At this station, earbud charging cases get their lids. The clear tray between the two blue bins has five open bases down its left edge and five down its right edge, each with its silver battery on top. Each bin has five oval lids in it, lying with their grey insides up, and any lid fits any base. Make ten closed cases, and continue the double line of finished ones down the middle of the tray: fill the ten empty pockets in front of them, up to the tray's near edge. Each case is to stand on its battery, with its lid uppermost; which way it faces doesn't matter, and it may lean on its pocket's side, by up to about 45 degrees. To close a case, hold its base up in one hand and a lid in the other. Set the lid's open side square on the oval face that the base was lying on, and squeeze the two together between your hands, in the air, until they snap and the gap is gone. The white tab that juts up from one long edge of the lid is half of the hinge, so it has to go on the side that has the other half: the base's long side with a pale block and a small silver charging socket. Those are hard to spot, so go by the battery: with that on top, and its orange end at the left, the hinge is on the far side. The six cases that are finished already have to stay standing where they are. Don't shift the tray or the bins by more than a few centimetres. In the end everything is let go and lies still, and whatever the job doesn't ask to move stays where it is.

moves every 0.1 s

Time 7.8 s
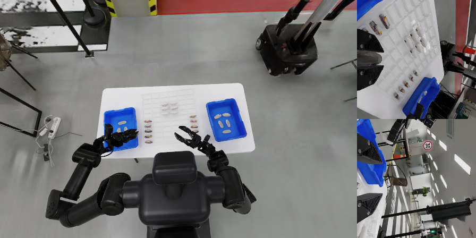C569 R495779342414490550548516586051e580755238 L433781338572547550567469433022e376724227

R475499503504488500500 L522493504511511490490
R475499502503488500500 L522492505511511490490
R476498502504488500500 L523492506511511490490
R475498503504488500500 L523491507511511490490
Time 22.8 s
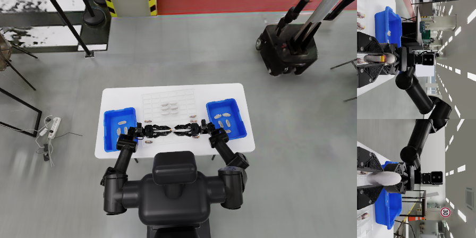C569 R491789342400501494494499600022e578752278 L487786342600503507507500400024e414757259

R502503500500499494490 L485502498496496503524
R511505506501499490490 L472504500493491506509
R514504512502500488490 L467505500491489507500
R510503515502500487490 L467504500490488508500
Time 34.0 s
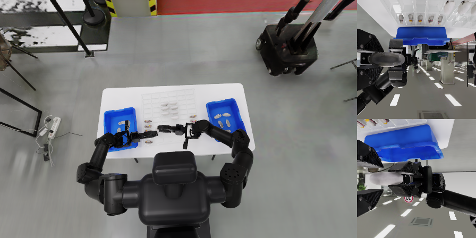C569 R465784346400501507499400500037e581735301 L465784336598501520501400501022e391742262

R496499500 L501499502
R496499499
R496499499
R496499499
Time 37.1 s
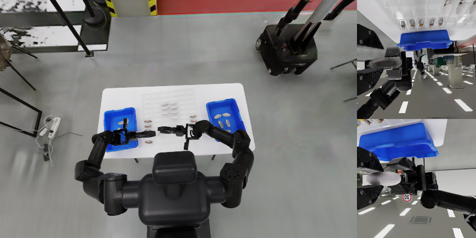C569 R466783343400499505501400506022e582735300 L461785336599508512509401493033e389739266

R515504505484500499490 L489502497510512511500
R515506508483500498490 L489502497510512511500
R513505507482500499490 L490504496509512511500
R512504505482500499490 L490504496510513511500
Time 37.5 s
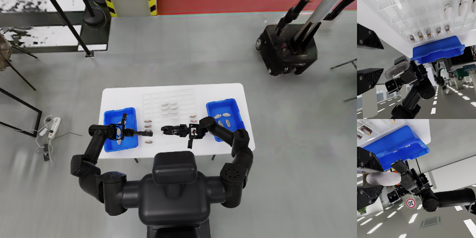C569 R472784343400501503500406533022e581734301 L456787335597524498523406476033e386733271

R512505505482500498490 L490505496510513512500
R511505506482500499490 L491507497509512512500
R511506505483499499490 L492508497509512511500
R512507505483499498490 L493509496509513511500
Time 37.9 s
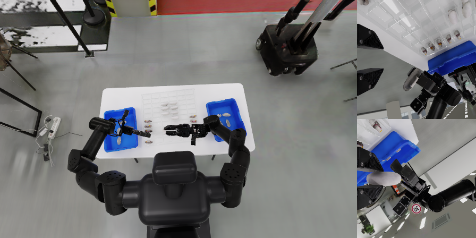C569 R476784343400501500500419558022e577735302 L451791334590542486533415459033e384728274

R512507506482500498490 L493510496510513511500
R512508504482499498490 L494511497510512511500
R512510501482499498490 L495512496509512512500
R512511501482499497490 L497512497509512512500
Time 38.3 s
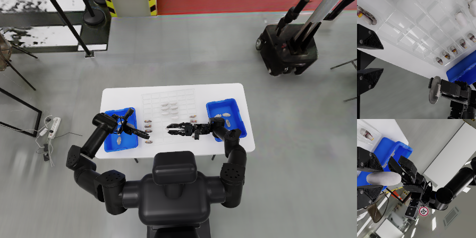C569 R481785344400501499499438578022e572738302 L448796333577559478538429441033e383725277

R512512498481498497490 L498512498509512511500
R511510497481498498490 L497513497509513511500
R511509496481498499490 L498513497509513511500
R514508498481498499490e514503490 L499513497509512511500
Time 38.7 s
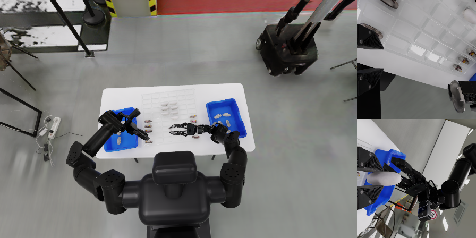C569 R485787343400501495495462593022e574740299 L446802333562575475537445426033e383724279

R514508499480499499490 L499514497509512511500
R513503503480500500490 L499514497509512512500
R514504501481499499490 L499513497509512512500
R513504501484499499490 L501513497509513511500
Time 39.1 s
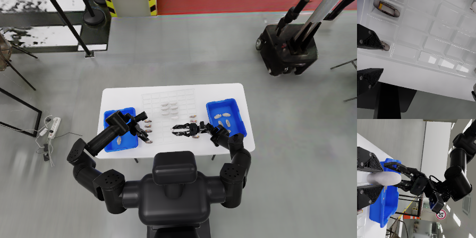C569 R489789343400500494494490599022e580739297 L445807333543587478532462413033e384723281

R513503502486499499490 L501514497509513511500
R508502503492500499490 L501514496509513511500
R505501503 L501514496509512511500
R504500503 L501514496509512511500
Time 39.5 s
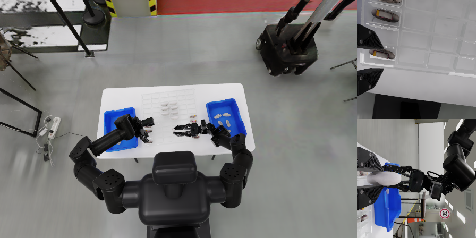C569 R491789342400499493493500600022e582738297 L444813333524596486520480404033e385723282

R504500503 L502513496508512511500
R504501504 L502508496504507507500
R502501502 L502507497504506505500
R502501502 L500508500505507507500
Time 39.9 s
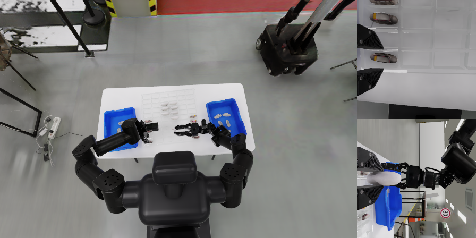C569 R492789343400500493493500600022e582738297 L443817333512599492511491401033e387723284

R501500501 L502509496504507507500
L502506497503505505500
L501506497504505504500
L501507499505506505500
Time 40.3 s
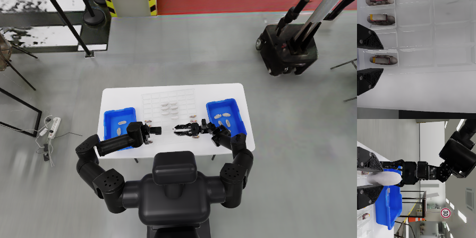C569 R492789343400500493493500600022e582738297 L443819334504600498503498400033e389724286

L501507496503506505500
L501504497501503503500
L501501498
hold
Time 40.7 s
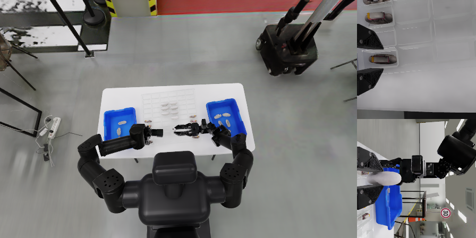C569 R492789343400500493493500600022e582738297 L444821333500600500500500400033e390724287

hold
hold
L500502499500500500486
L499504499500500500486
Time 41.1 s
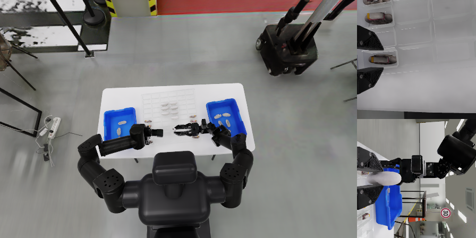C569 R492789343400500493493500600022e582738297 L444821333500600500500500400026e390724287

L499507499500500500489
L499509498
L500508498
L500507498
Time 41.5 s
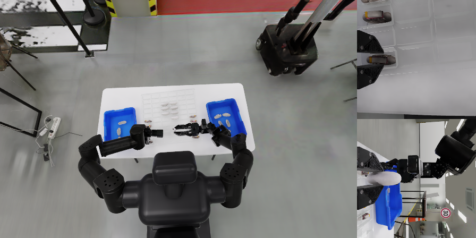C569 R492789343400500493493500600022e582738297 L443823333500600501500501400019e390725287

L500508498
L500508498
L500505498
L500502498
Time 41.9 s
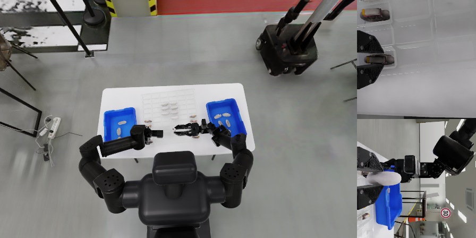C569 R492789343400500493493500600022e582738297 L443825333500600500500500400019e391726287

hold
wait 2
L500501499500499500482
L500500500500500500482
L500494500500500500489
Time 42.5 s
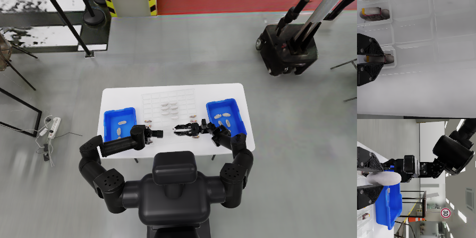C569 R492789343400500493493500600022e582738297 L443825333500600500500500400013e390726287

L500488501500500500489
L501478503500500500489
L501471505
L505467507501500493490
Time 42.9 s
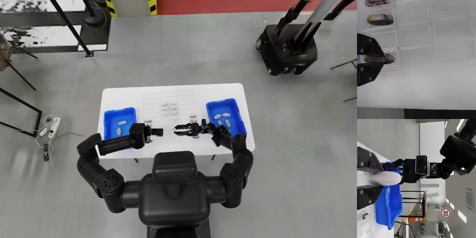C569 R492789343400500493493500600022e582738297 L445817333502600499500499400013e388722287

L507467507501499486490
L508467509502498482490
L512468507501499481490
L514472507501499481490
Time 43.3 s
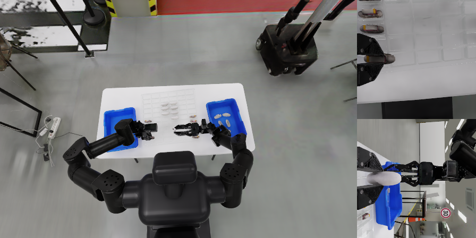C569 R492789343400500493493500600022e582738297 L450804335528596500500500400013e380718279

L515475508501499481490
L513482507500498481490
L512486507500498481490
L512490505500498481490
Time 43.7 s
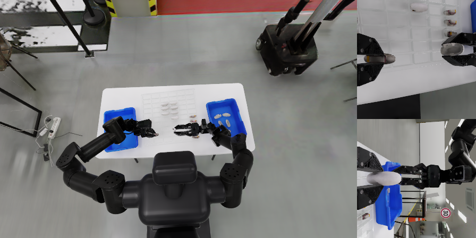C569 R492789343400500493493500600022e582738297 L458795338555583501501501400013e376717272

L513492505500498481490
L513493505500498481490e502513489
L514493505500499481490e504516491
L517494503499499481490
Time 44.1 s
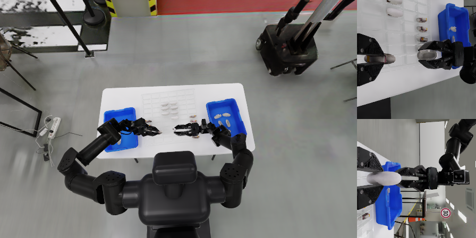C569 R492789343400500493493500600022e582738297 L465791340577564503502502400013e377722269

L517495503499499481490
L517496502500499480490
L517497502499499481490
L518499502499499481490
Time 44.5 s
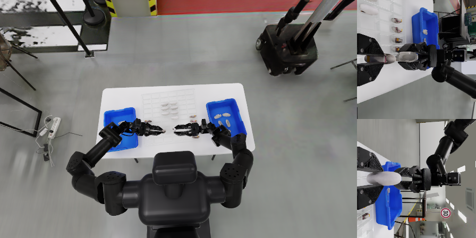C569 R492789343400500493493500600022e582738297 L473788341592539503503502400012e382730268

L518498503500499482490
L511501501499499489490
L508500501499499491490
L509498502500499490490
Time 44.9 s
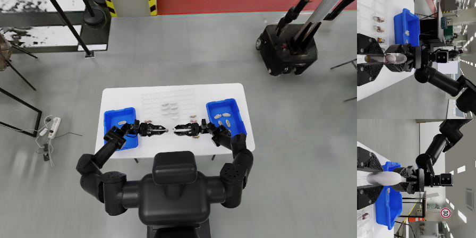C569 R492789343400500493493500600022e582738297 L478787342598521504504501400012e389738269

L509501500499499491490
L508500501499499492490
L505500501500500495490
L506500501500500493490
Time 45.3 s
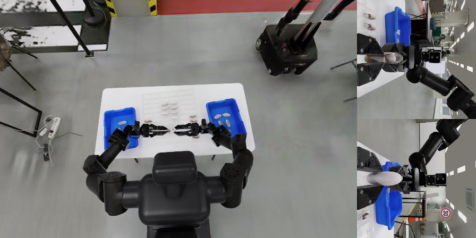C569 R492789343400500493493500600022e582738297 L481787342599511504504500400012e395743270

L506498502500499489490
L507501500500499490490
L503502500500499495490
hold
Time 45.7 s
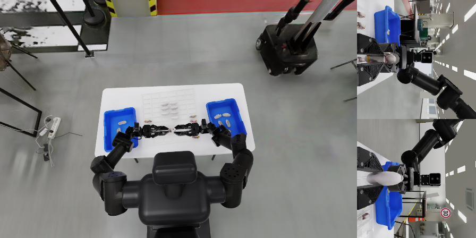C569 R492789343400500493493500600022e582738297 L483787342600500505505500400013e402747271

hold
hold
hold
L505500500
L509501500
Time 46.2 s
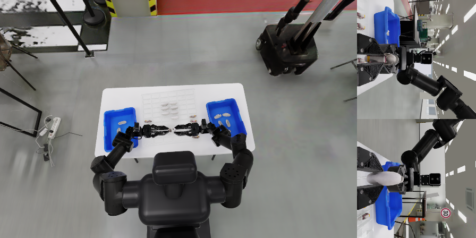C569 R492789343400500493493500600022e582738297 L484786342600500506506500400013e402747271

L509501499
L506501499
R497500498 L505500498
R495499497 L507500496
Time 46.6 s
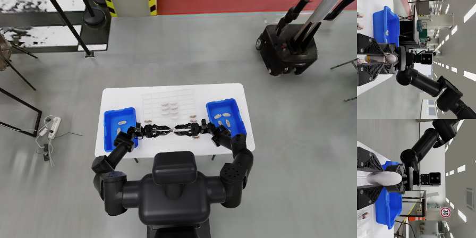C569 R491789343400500494494500600022e582738297 L486786343600500506506500400012e403748271

R494499495 L508499495
R492499494 L509499494
R493499495 L506499495
R494499495 L506499495
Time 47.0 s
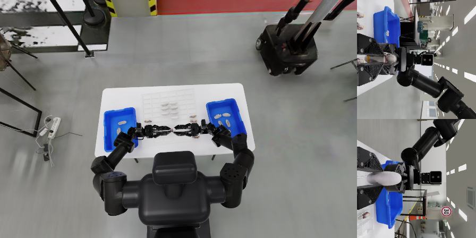C569 R491789343400501495495499600022e583737297 L487786342600500507507500400012e402747270

R494499495 L506499496
R494499495 L507499496
R494499495 L507499496
R494499495 L506499496
R494499495 L506499496
R494499495 L506499496
R494499495 L506499496
R494499495 L506499496
R494499495 L506499496
R494499495 L506499496
R494499495 L506499496
R495499496 L502499496499501500530
R497500496500498500490 L498499496499501500530
R502502498500499496490 L486501497496497503524
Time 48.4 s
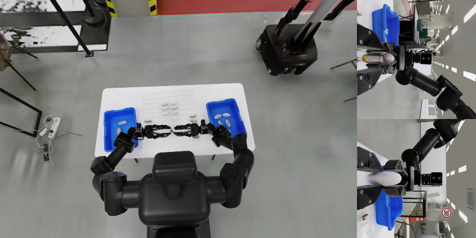C569 R490790342400502493493500600022e584736297 L486786341600500507507499400036e400746269

R507504502501499491490 L473503499494493506509
R513504508501500488490 L467503497493491508500
R511503510501500488490 L466503497492490508500
R509502511501499488490 L465502497491490508500
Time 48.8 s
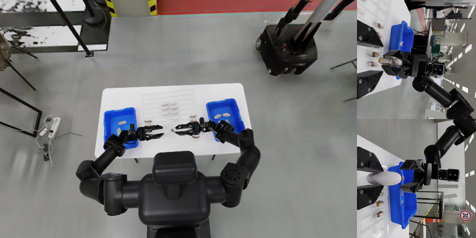C569 R494792344402519492492500600022e590728300 L473787342597512521522489403041e387738261

R507502512502500488490 L465503497491490508500
R506501514502500488490 L466503497492490508500
R505502513501499487490 L466504497491490508500
R503501514502500487490 L466504498491490508500
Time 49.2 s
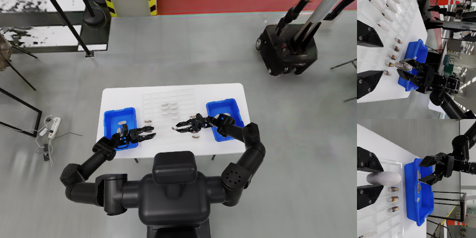C569 R496794349407537493492499600022e594719304 L458789342591526533539480410041e376726255

R503500514502500488490 L465504499491490509500
R502500514501499488490 L466504498491491509500
R502500515501500488490 L466504498492491508500e486472489
R500500514502500488490e499486507 L466504498492490508500e488473490
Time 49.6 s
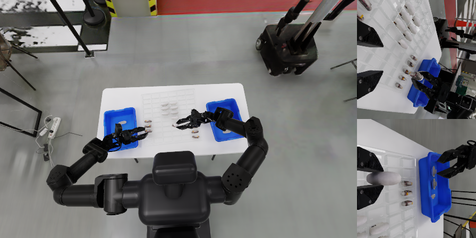C569 R497796355416554493492499600022e594711308 L444790342581541542554475420041e370714251

R498500513502499488490e496488508 L466505498491489509500
R497498515501500489490 L466504498491490509500
R495499514501499488490 L466504498491490508500
R495501512502498488490 L465504498492490508500
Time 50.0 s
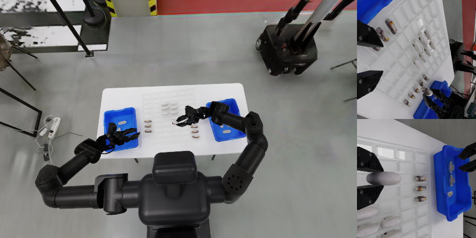C569 R497797360428569494491500600022e591706312 L429792341568556548570472434041e366702249

R495503512502499488490 L466504497492490509500
R496505511501499488490 L466505497491490509500
R496505510501499488490 L466504498491491508500
R498507511501499487490 L465503500492490508500
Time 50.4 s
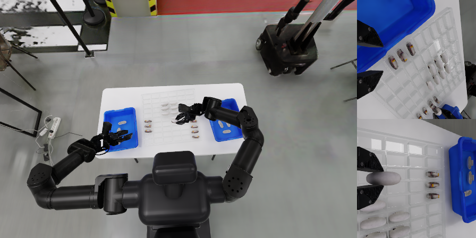C569 R497800364442581495491500600022e584702317 L415795340553570549582473449041e365694248

R498507511501499487490 L465501501492490508500
R497508509501499488490 L467504499492490508500
R498509508502499488490 L467506501493490509500
R499511507501499487490 L470514500492490509500
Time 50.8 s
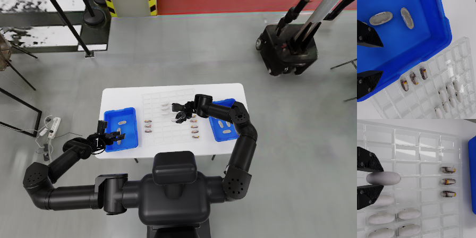C569 R497804368458590496490500599022e575699321 L401799339536581546591478466041e365691248

R498511507501499487490 L472519501492489508500
R498511506501499487490e473504507 L479524501492489507500
R499511504501500488490e474505505 L483525502493490507500
R495507500500500494490 L492514503496494504500
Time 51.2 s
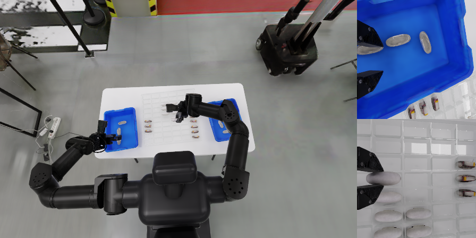C569 R497808370474596498489500599022e564700324 L392809338521589540597485482041e365699250

R496507500500499494490 L495512503496495504500
R501509502501500492490 L493515503495494505500
R497508500501499493490 L496515502496494504500
R499505501500500496490 L497508503498496503500
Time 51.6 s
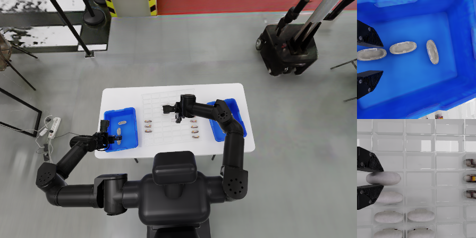C569 R497811371483599499489499599022e558700325 L390815338513593535599490491041e367707252

R499506500500500495490 L498507502497496503500e505516502
R500508500500500493490 L497508502496495504500
R497507498500499494490e485510499 L499508501497495503500
R499506499500500495490e490511498 L499507501497496503500
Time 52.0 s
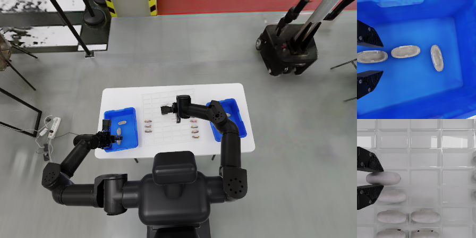C569 R498813372492600500488499599022e552702324 L389818338506595531600495498041e369713254

R496505497 L499503502498497502500
R495506498500500497490 L499503502498496502500
R498507499500500494490 L497506500496495504500
R497507497499499494490 L500505501496496504500
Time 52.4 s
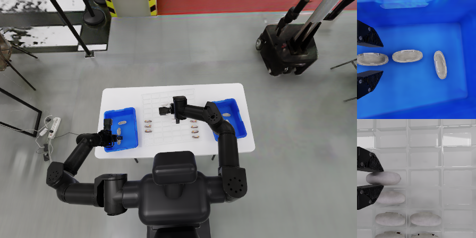C569 R497815371498600500488500599022e548704324 L388821338499596527600500504041e371716256

R499505499500500497490 L501502502498498501500
R500503499
R499501498
R498501498
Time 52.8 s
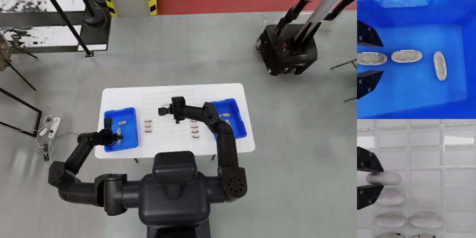C569 R497816371500600500489500599022e545705324 L388821338499597526600500506041e372718257

R499501499
hold
R498501499
hold
hold
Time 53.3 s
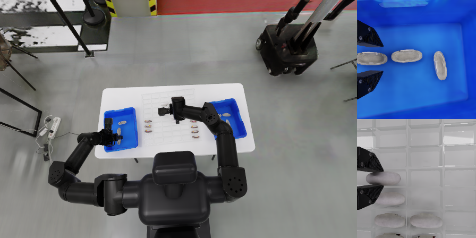C569 R497816371500600500489500599022e545705324 L388821338499597526600500505041e372718257

hold
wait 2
R500505499 L500505502
R500509499 L500509503
R500510499 L501510502
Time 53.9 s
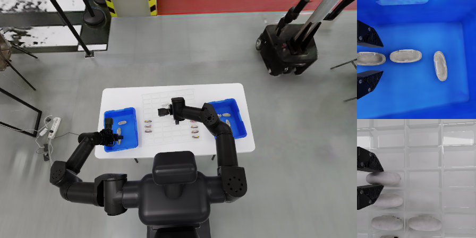C569 R497818371499600500489500599022e545707323 L388823339499597525600500505041e373719258

R500508500 L500508502
R501505501 L500505502
R501506501e501511497 L500505502
R501507501e501513496 L500506502
